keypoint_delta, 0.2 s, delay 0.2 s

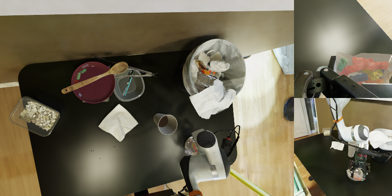R 500 721 -359, 50 70 -52, -50 -26 -83, 88. Camera 821, 21 98 -5, 98 -21 0

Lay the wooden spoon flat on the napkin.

R486476517500501498499501499
